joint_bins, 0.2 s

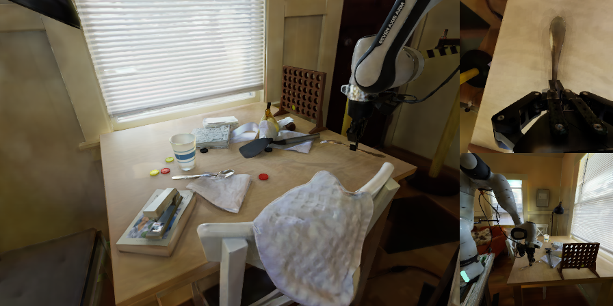R joints 11 13 -20 -151 10 162 -20, 409 -86 39, -2 -1 -100, -5 100 -1, 6. Camera 167 734 441, 64 -61 -47, -71 -70 -6

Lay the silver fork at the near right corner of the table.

129 126 120 122 128 131 148 1
